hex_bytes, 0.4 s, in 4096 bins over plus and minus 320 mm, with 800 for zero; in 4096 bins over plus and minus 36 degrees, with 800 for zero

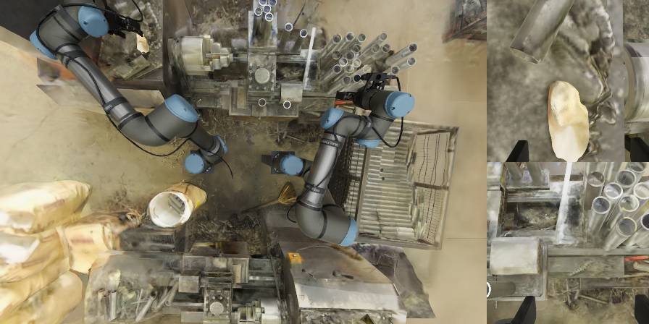R 496 837 271, 0 91 42, 100 0 -2, 88. L -494 853 536, 19 98 10, 98 -19 -1, 88. Camera 2145, 1 100 -6, 100 -1 0

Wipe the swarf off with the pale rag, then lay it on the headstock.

8008008008008008000057FE8057F8800800800000
